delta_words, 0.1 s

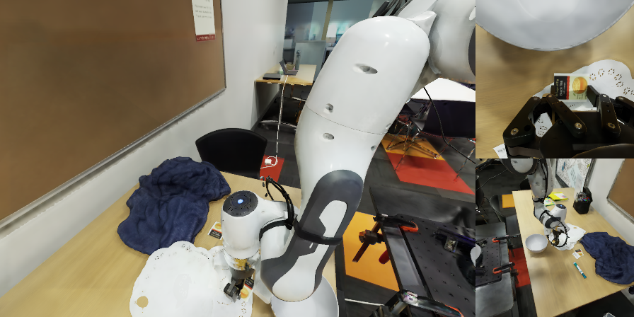R 6 624 258, 2 100 -1, -53 0 -85, 61. Camera 633, -1 56 83, 100 2 0

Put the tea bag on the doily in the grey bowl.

R right 11 up 9 near 5 tipright 1 close 40
